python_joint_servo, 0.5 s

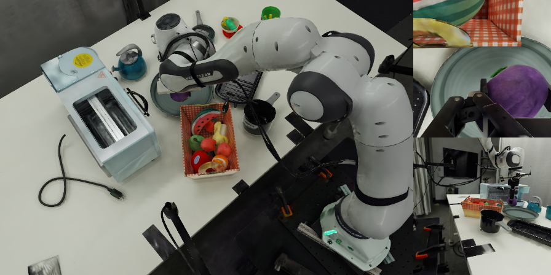R joints 1 36 10 -91 -8 127 51, 682 117 100, -1 -1 -100, 59 81 -2, 62. Camera 113 469 1059, 35 -29 -89, -65 -76 -1
arm.servo_j([0.023, 0.634, 0.181, -1.593, -0.145, 2.211, 0.894])
arm.gripper.move(0.062)

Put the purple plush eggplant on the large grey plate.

arm.servo_j([0.026, 0.670, 0.177, -1.602, -0.150, 2.257, 0.898])
arm.gripper.move(0.022)
